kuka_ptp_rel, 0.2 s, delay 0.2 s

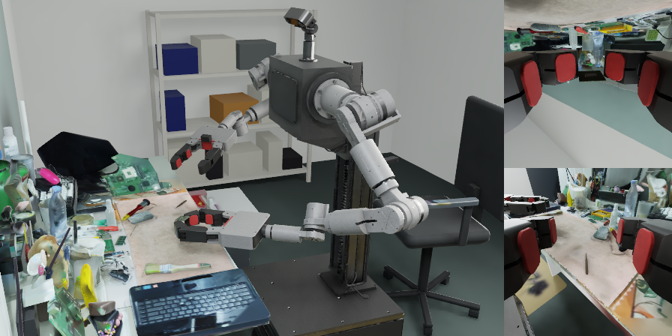R joints 63 -58 84 104 -62 33 -101, 478 -237 142, 66 71 -25, 73 -68 -1, 106. L joints -71 -48 147 -113 -63 -33 -127, 585 161 95, 80 -59 -6, 60 80 6, 6. Torso joints 553. Base. Camera 837 1703 850, -29 -89 -34, -95 31 0

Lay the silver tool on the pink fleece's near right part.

L: PTP_REL {A1 -3.73, A2 7.18, A3 -1.55, A4 -2.68, A5 -5.17, A6 6.95, A7 0.18}
L: GRIP(0.1)
